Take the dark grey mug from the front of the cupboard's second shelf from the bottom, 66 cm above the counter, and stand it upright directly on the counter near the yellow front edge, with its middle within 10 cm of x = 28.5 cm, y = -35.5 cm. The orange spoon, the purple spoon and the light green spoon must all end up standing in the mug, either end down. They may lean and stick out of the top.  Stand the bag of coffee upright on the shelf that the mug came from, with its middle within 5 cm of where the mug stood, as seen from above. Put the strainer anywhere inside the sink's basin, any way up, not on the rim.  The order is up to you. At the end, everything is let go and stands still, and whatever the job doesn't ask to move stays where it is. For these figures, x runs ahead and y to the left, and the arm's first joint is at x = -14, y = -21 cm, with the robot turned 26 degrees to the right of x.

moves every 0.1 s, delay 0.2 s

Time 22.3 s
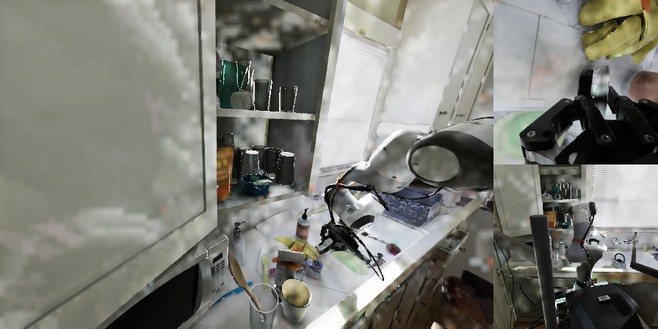C516 R603653428467590529441456568028e610512332

R501504497499500500472
R501504497
R501504497
R501504497
R501504497
R511485490
R521465483499499499490
R546460475498492495490
R565454469497485494490
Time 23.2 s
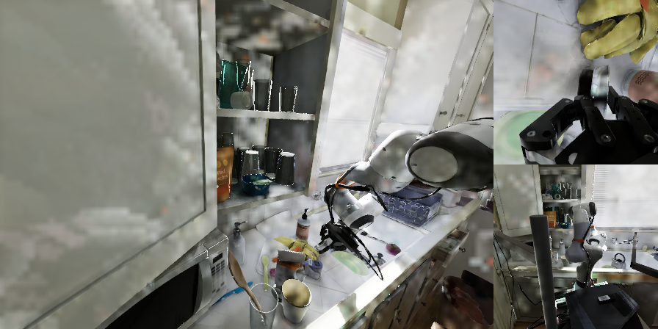C516 R603653428467590529440456567028e611512332

R578460476497478493490
R584469484496473492490
R585479499496468490490
R584488511495465488490
R581494526495464486490
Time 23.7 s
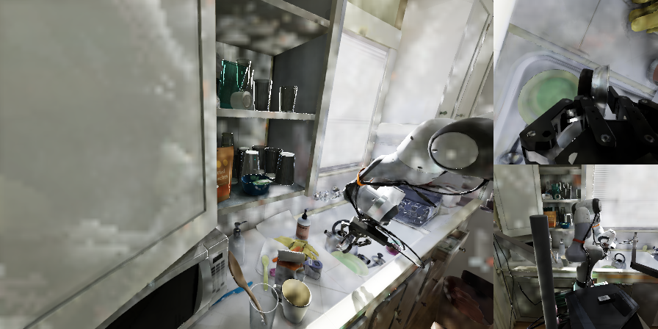C516 R630646423473595517422468553028e620507330

R581499537495463484490
R582504544495462483490
R584506547494462482490
R585506549494461482490
R585505550494461482490
